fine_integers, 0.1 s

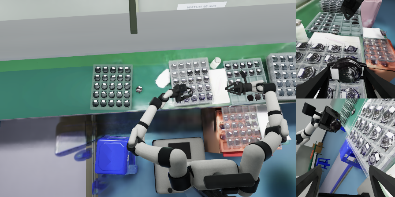R 461 -254 165, 2 98 -22, 46 -20 -87, 69. L 462 -3 157, 6 -95 -30, -100 -8 4, 50. Camera 147 284 1391, 23 -2 -97, -8 -100 0
46064,-25368,16464,-17546,-4112,-3531,6950,46237,-349,15735,15115,-13532,10586,5010

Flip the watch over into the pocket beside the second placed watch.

46333,-19681,16759,-15757,-3641,-3747,6966,46130,-6458,16618,12895,-12603,11567,3744
